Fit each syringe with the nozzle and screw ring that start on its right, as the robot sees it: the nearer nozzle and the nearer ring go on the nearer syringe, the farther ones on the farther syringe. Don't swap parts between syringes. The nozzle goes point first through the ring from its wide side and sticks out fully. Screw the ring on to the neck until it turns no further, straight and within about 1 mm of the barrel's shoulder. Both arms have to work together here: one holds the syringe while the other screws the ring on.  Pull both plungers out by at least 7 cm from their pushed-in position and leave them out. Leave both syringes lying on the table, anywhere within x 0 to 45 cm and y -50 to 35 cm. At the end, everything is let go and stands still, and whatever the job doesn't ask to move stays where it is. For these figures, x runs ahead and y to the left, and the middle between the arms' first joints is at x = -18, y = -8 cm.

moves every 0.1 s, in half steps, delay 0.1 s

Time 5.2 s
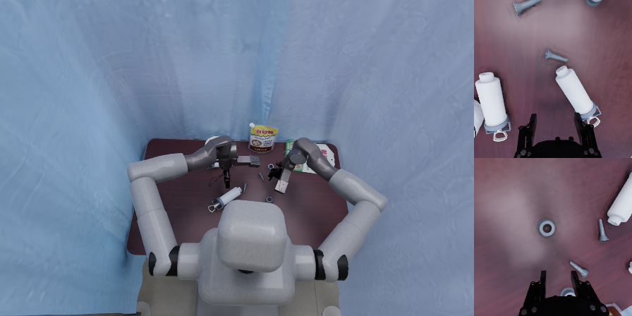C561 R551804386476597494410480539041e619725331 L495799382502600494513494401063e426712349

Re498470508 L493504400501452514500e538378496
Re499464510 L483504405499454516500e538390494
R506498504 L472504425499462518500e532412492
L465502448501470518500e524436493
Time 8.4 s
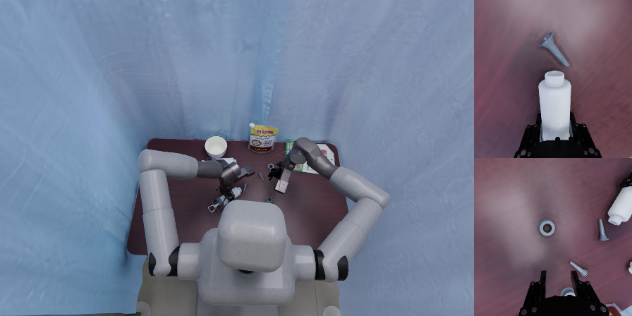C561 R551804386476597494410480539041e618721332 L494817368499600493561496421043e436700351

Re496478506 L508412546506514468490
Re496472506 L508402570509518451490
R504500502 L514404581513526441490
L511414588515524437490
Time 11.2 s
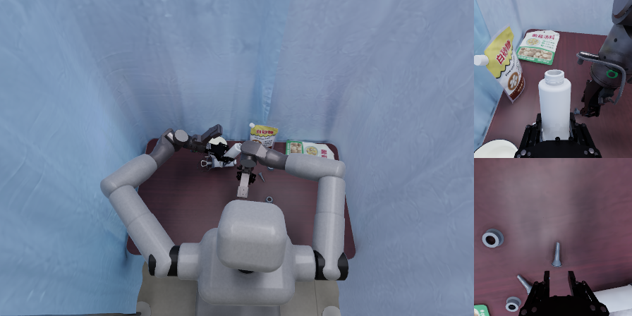C561 R517807386500600500402500521028e582710351 L501781407585553502507492401043e409714339

R501536488500506500492
R499546484500506498500e486508503
R499548486498504498500e482506503
R502538494
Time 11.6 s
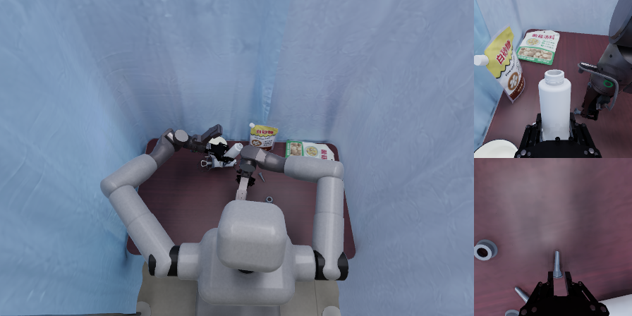C561 R516814384500600500403499525019e581712351 L501781407585553502507492401043e409714339

R504532500
R502530500
R500522500
R500516500
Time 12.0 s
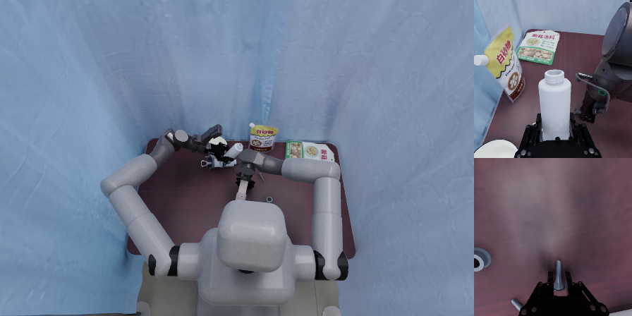C561 R516820384500600500403500525018e579714351 L501781407585553502507492401043e409714339

R500508502500502500481
R500504502500502500481
R500502502500500500491
R500502500500500500493
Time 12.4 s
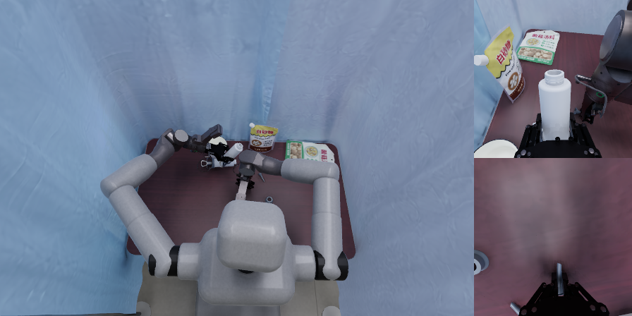C561 R516821384500600500403500526008e579715351 L501781407585553502507492401043e409714339

R500500500500500500493
R500500500500500500493
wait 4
R500486500
R500470500
R498438498495506514493
R498416498490510529493
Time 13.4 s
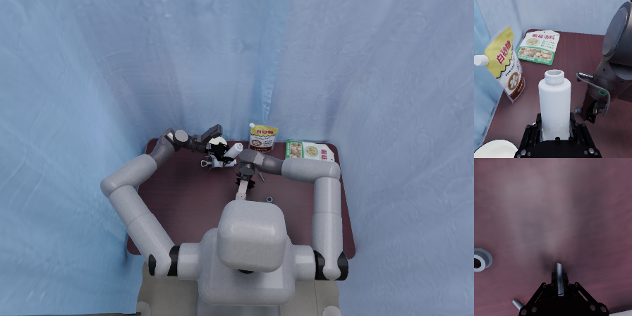C561 R516818383499600498403499526008e581714351 L501781408585553502507492401043e409714339

R500404500486516543493
R500402494481520553493
R502410494477522555493
R504418496477524555493
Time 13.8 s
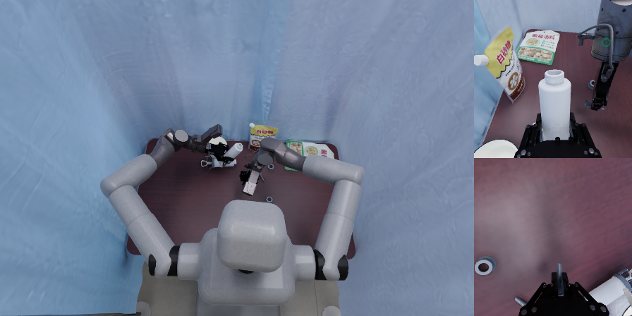C561 R515800381467593487411474538008e598710346 L501781408585553502507492401043e409714339

R500434496473526556493
R502448498471528554493
R502464502469530552493 L500502498
R502472504467530550493 L500504496502500498490
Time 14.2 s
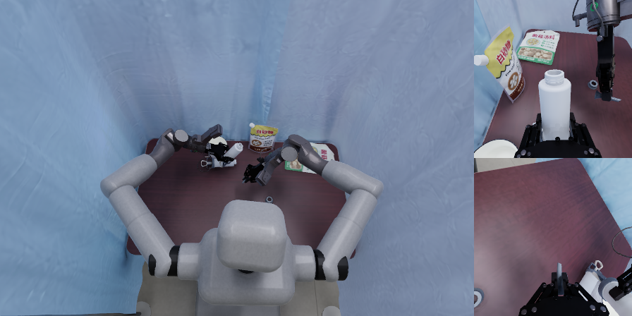C561 R514786379430569480436452560008e612716338 L501781408585553502507492401043e409714339

R500476504465530550493 L501516482508504492490
R500478502465532550493e528564462 L502530470511508485490
R502472502463528550493e520562465 L503546452515512477490
R502466500461522550493 L507552440518514471490
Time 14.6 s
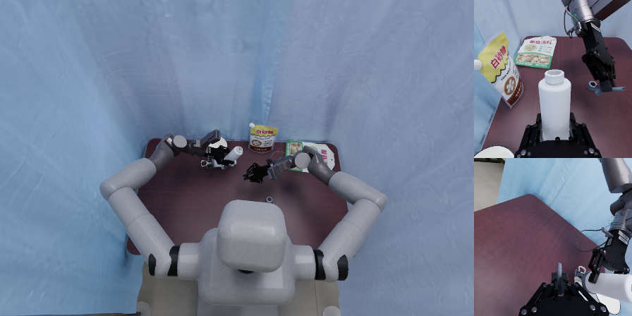C561 R513779380407533485469452582008e618726331 L503783404589545502502500400043e407718337

R504456502457516548493 L510552429510514469490
R506446500455510549493 L516542425504514470490
R500446500458504546493 L520528431501514474490
R492448500462502542493 L523518437497512478490e507554488
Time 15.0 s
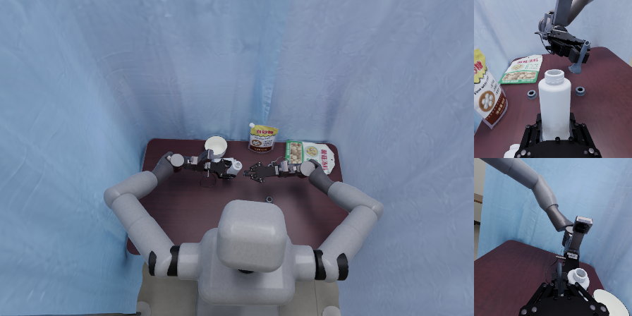C561 R513768380401494490492475596008e618735328 L505791390597524495493509401043e407729335

R480468499474502529493 L518510457497508484490e503540488
R470484498483500519493e482534497 L512508471497506490490
R472494498492498508493e484524501 L505504488
R480498501 L502502496
